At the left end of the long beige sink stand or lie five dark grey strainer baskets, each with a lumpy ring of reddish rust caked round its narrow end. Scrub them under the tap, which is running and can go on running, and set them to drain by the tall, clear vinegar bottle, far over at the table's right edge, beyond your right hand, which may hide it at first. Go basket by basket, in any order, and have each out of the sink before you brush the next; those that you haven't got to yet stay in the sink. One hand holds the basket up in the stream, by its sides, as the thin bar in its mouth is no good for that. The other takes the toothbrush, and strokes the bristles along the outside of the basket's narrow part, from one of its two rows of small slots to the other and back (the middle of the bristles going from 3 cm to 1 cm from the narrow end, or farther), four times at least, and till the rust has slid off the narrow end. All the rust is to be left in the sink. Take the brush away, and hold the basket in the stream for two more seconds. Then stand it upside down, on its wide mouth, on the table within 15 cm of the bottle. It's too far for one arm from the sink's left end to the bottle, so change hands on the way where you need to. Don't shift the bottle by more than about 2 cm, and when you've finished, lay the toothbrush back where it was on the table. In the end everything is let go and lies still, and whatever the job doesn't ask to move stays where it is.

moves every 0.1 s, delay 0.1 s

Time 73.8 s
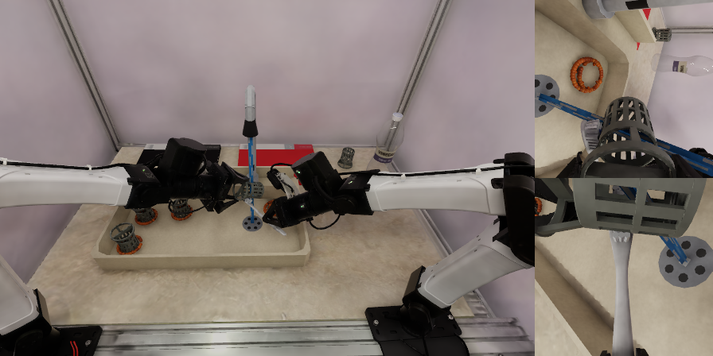C541 R503629357429567523566551555012 L488618372570551549542414529058

R497496502478522510490
R497496502487514507490
R498496502510493499490
R498496502529476492490
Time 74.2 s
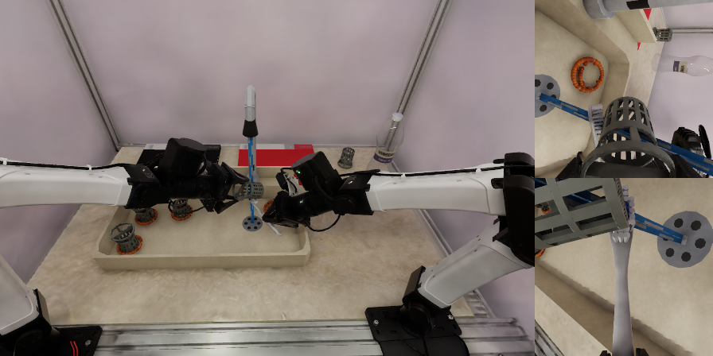C541 R503629357429567523571564529012 L488618372570552549542414530058

R498496502536470489490
R497495502537469490490
R497495503527478493490
R497495503518486497490
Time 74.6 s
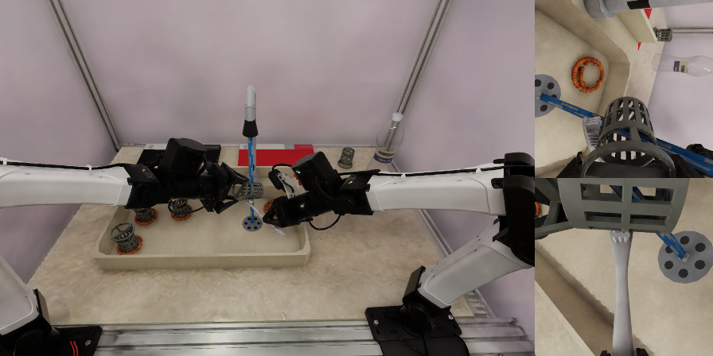C541 R503630357430568523565548559012 L488618372570552549543414530058

R497495503495507505490
R497495502475525512490
R497495502468531514490
R497495502468531515490
